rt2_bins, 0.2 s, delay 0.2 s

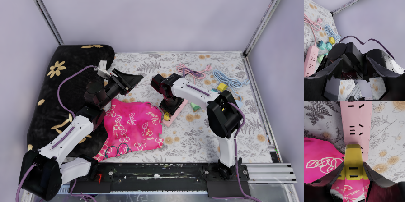R 279 -56 76, 15 -16 -98, -62 -79 4, 27. L 317 83 313, 76 -65 2, -30 -31 90, 43. Camera -178 19 964, 51 1 -86, 0 -100 -1

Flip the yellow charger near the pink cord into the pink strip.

0 125 125 122 125 132 128 218 128 128 128 128 128 128 126
